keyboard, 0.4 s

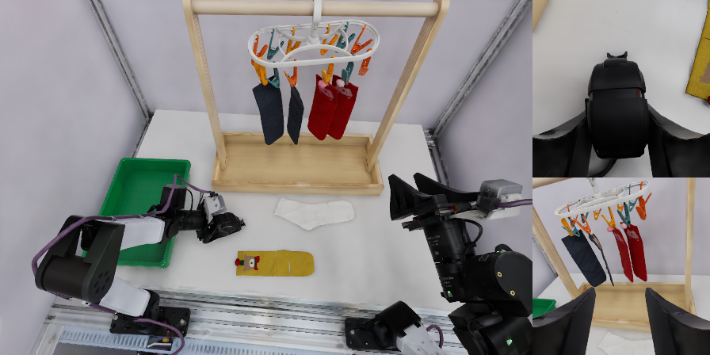R 248 441 291, -15 -24 96, 96 21 20, 49. L -142 850 391, 80 53 27, 33 -2 -94, 44. Camera 889, -1 83 56, 100 1 0

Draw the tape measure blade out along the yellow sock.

R> a34 f25 w27 k4 q6 l9 x5 L> a2 r10 s2 k2 j1 x44
